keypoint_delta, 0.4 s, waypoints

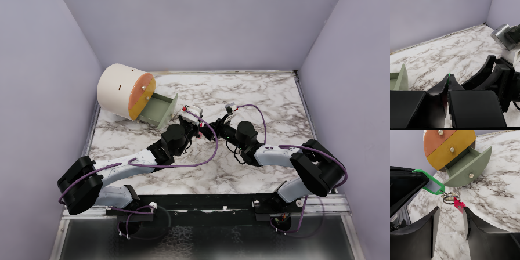R 39 775 462, -78 5 63, 55 53 64, 42. L 18 703 466, 47 2 88, 88 0 -47, 2. Camera 954, 0 87 50, 100 0 0

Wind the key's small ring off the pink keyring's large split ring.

R496493509506497509503491503 L500500500496500502504500498
